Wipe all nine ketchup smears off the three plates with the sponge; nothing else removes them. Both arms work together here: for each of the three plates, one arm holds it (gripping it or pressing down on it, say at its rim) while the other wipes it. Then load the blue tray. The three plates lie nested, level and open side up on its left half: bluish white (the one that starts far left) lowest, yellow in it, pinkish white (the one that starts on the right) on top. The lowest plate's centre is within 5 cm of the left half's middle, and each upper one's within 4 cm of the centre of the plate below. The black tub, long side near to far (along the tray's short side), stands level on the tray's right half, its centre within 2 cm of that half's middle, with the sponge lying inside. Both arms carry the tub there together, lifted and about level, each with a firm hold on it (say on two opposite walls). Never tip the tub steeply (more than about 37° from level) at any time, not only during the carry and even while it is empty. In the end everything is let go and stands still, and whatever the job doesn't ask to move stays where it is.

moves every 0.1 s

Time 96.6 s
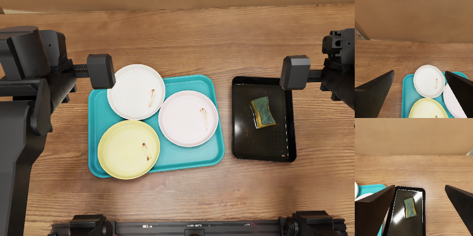C571 R570623328501566575600499499087 L443620327498564576600499504087

R499511499499499500479 L499512505496503499460
R497521498498498500480 L498523509491506498460
R495538496496496500493 L497541516484511497460
R493548494496495500508 L496551520480514497475
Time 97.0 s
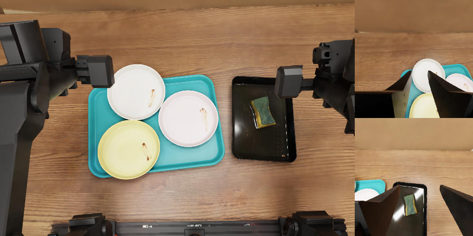C571 R569635327499569572600499502066 L442631331508575565600495494027

R493556494495494499500 L496558523478516496500
R493556494495494499500 L496557523478516495500
R493555494495494500500 L495557523478516495500
R492556493494494500500 L495557522478516496500
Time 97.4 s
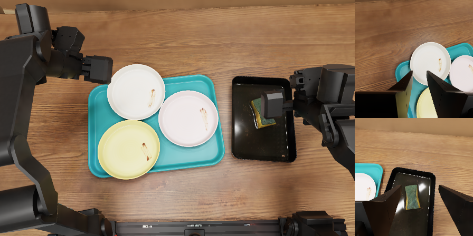C571 R566657324494574567599499511065 L440655340525590535595484475023

R492555493495494500500 L495556522478516496500
R493554494495494499500 L495555521478515496500
R495542496496495500500 L496542517483512497500
R496530497497497500500 L497531513488509498500
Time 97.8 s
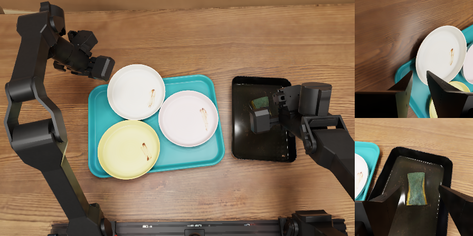C571 R563676321489578562598499518065 L438676348533594504588470464023

R498514498 L499515507495504499500
R499504499 L499505502
R500500500 L499499501
hold
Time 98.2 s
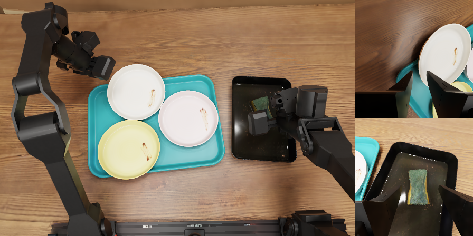C571 R563678321488579561598500519065 L438678349534594501587469463023

hold
hold
hold
R499512506 L503509499499500500500
R497525511 L505519499
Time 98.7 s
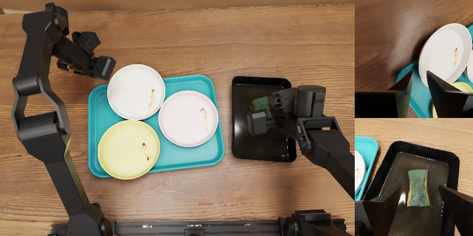C571 R563681322488578561598499519065 L439680348534594500587468463023

R497530510 L506522499
R498529508 L506519500499500499500
R499525504 L505516500
R500521501 L505515500
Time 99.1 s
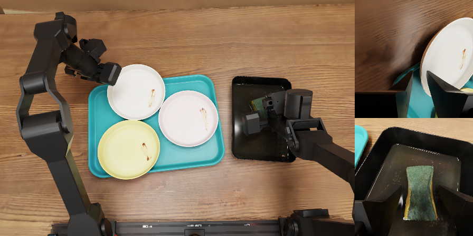C571 R562692324488578561598499519065 L441688348535594499587467463023

R500512500500500500466 L504509500500500500477
R500504500500500500466 L501502501500500500477
R500500500500500500479 L500500500500500500491
R500500500500500500495 L500500500
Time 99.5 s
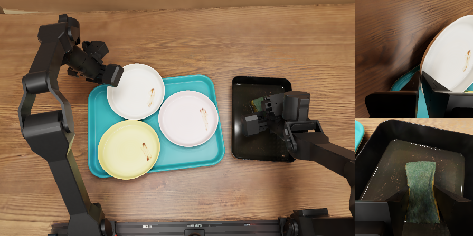C571 R562694324489578561598499519036 L442689348535594499587467463001

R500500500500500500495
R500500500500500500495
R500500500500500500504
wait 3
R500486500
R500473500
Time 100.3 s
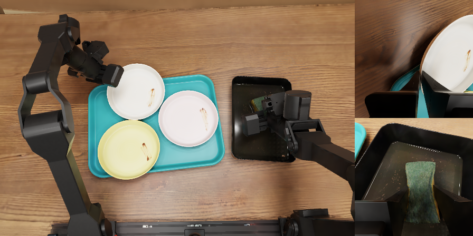C571 R562690325488578561598499520031 L442689348535594499587468463001

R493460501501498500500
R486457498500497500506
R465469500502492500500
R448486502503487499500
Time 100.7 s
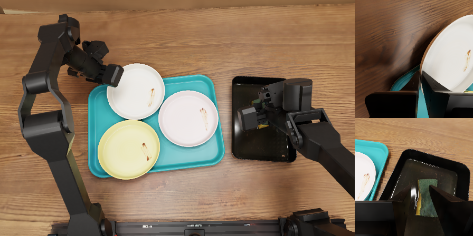C571 R552677325484577561596498527031 L442689348535594499587468463001

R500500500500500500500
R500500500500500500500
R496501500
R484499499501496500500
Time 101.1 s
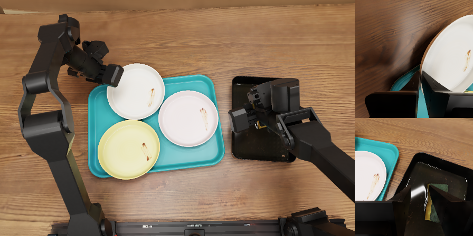C571 R549677325482577561595498531031 L442689348535594499587468463001

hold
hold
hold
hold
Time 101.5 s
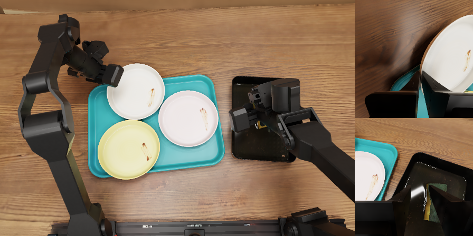C571 R549677325483577562595498530031 L442689348535594499587468463001

R515502495499504500535
R529502491498509500535
R536502489498511500522
R534502490498510500500
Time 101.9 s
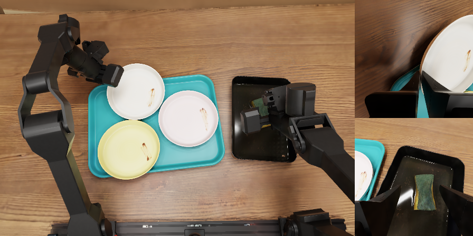C571 R558677322488578562598498521067 L442689348535594499587468463001

R520502494499506501500
R506500498
hold
hold
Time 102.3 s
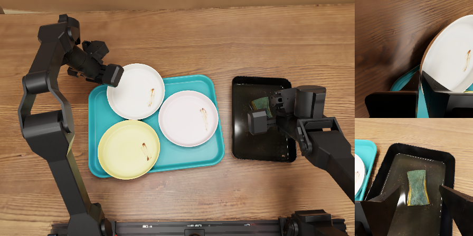C571 R563678321491578562599499515067 L442689348535594499587468463001

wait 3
R499513505
R498525510500498500500
R498531510
R498529508
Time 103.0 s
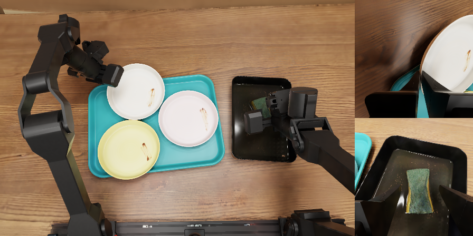C571 R563687324490578561599499517067 L442689348535594499587468463001

R500525505
R500522502
R500512500500500500464
R500503500500500500464
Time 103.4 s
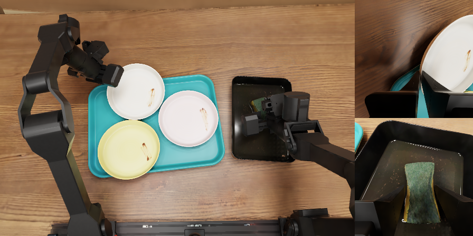C571 R562694324490578561599499517044 L442689348535594499587468463001

R501500500500500500479
R500499501500500500495
R500499501500500500495
R500499501501500500495
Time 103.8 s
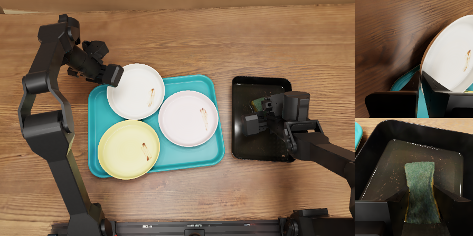C571 R562694324490579561599499517037 L442689348535594499587468463001

R500500500500500500505
hold
hold
hold
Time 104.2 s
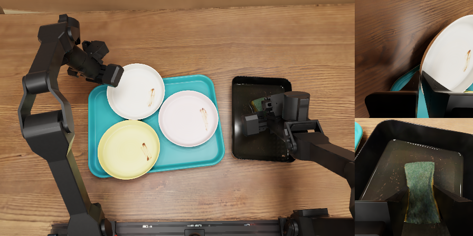C571 R562694324490579561599499517037 L442689348535594499587468463001

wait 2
R500487499
R500473499
R493460500501499500500
R486455500501497500500
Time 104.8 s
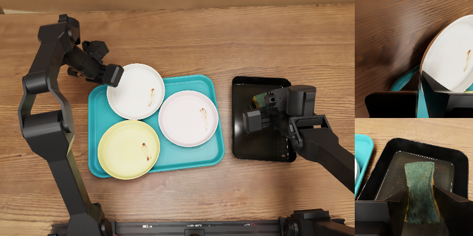C571 R560682324489578561598499519037 L442689348535594499587468463001

R465469501502491499500
R447486502503486498500
R436497502503484499500
R435499503503484499500
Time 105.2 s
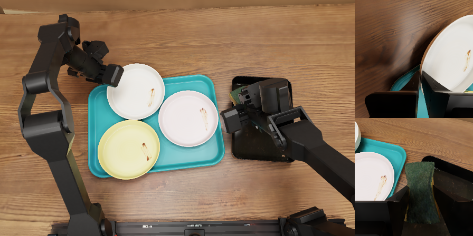C571 R540677325478576561593497537037 L442689348535594499587468463001

R434500503504484499500
R433501503504484499500
R433501502504485499500
R433501502503484499500
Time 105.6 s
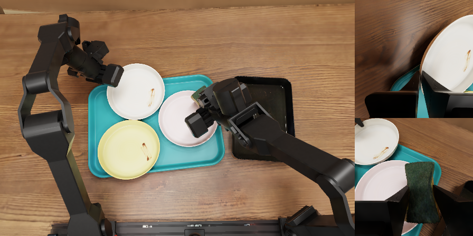C571 R516677326468574559584494554037 L442689348535594499587468463001

R434501503503484499500
R433500503504484499500
R434500502504484498500
R434501502504484498500
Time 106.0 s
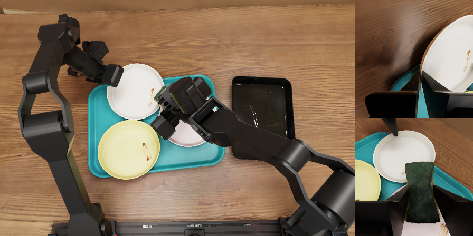C571 R486678327455572553568489573037 L442689348535594499587468463001

R448501502503487499500
R461501501502491500500
R481501501500496500500
R494500501
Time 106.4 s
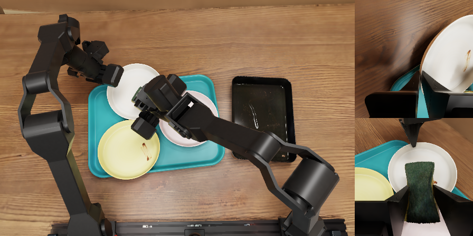C571 R473679328449571549559487579037 L442689348535594499587468463001

hold
hold
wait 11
R491505507
R482511513500499499500
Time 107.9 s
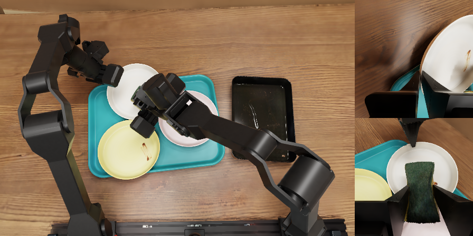C571 R472679329450571549560487579037 L442689348535594499587468463001

R477514518
R476516520501500499500
R483518515
R491517507
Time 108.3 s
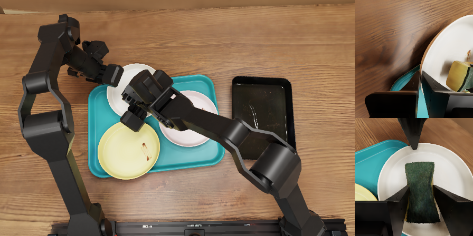C571 R463687335450572549559486580037 L442689348535594499587468463001

R498517503
R500515503
R504509503500497499500
R508504503500494498500
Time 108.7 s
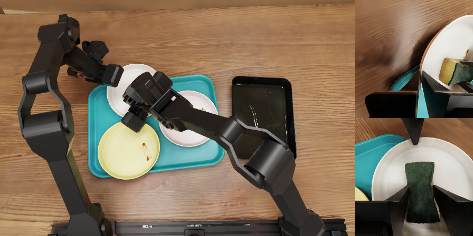C571 R463691336449571549558486580037 L442689348534594499587468464001

R512501510500489497500
R513500517500486496500
R508499521500485497500
R502498520501486497500
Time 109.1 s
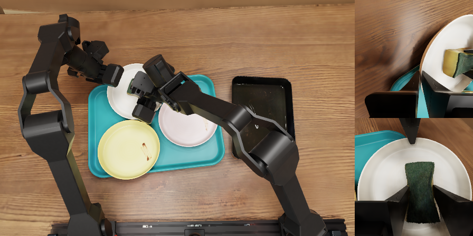C571 R466690343442573537539485591037 L442689348535594499587468464001

R500500511500493498500
R500502504
R502504493500506500500
R504505485500511501500
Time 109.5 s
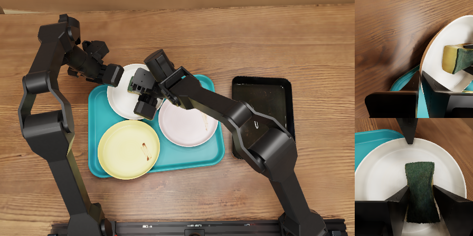C571 R466690343443573539540483590037 L442689348535594499587468463001

R499507480499515502500
R493507479498516503500
R490506484499513502500
R491505490499509501500
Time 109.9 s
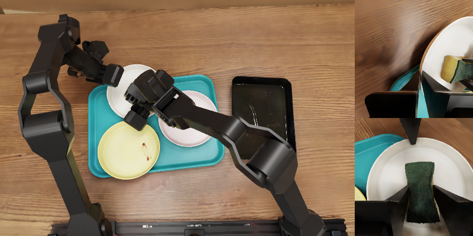C571 R464691337449571549558485580037 L442689348535594499587468464001

R499504498499501500500
R506502503499495499500
R511501510500489497500
R513500517501485496500
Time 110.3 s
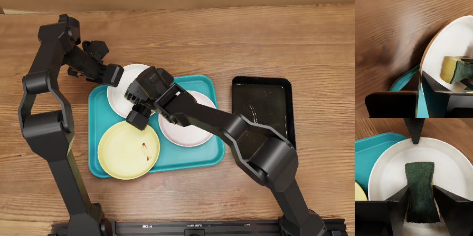C571 R465690339445572543549485586037 L442689348535594499587468463001

R507498520501485497500
R502498520500487497500
R499500511500493497500
R500501504
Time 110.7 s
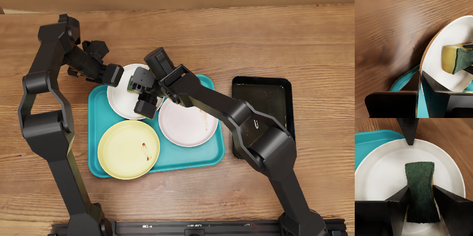C571 R466690345442573535535484592037 L442689348535594499587468463001

R502505493500505500500
R504506485499511502500
R499507480499515503500
R492507479498516503500
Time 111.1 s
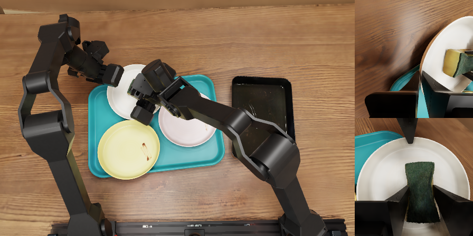C571 R466690340446571545550484585037 L442689348535594499587467463001

R490506484499513502500
R491505490499509501500
R496492494499504500500
R501478496
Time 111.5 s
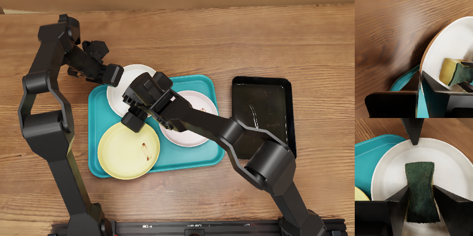C571 R463691336451571550559485579037 L442689348535594499587468463001

R512473489
R521472483
R525483480
R524489481
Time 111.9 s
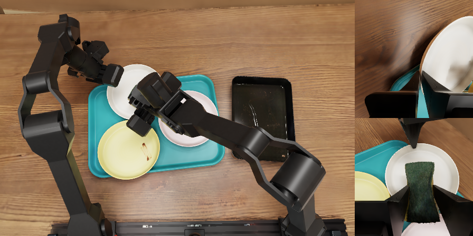C571 R471680329451572550559486579037 L442689348535594499587468463001

R514495489
R505498497
hold
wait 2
R500500495498498500500 L500499500500500500523
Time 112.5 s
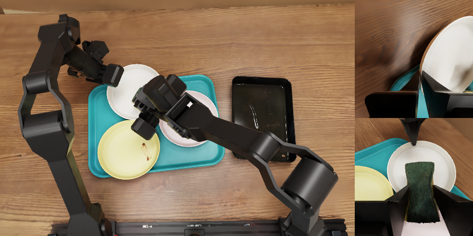C571 R473679327451572549559486580037 L442689348535594499587468463003

R500499490497496500500 L500499500500500500523
R501500482495493500500 L496487499500500500518
R501500476494490499500 L492474498
R500501469493487499500 L490474483497501500500
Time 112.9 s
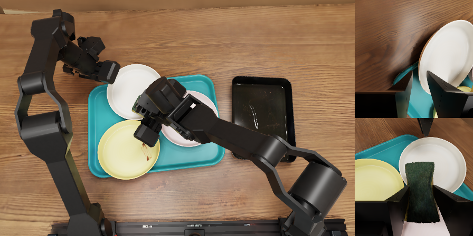C571 R473679320446575538550492586037 L440683347535594499587467464024

R500501465492486499500 L491482467494501499500
R501501463491486500500 L492497448490501499500
R501501463490486500500 L492505437488502499500
R501501468492487500500 L493509431487503499500
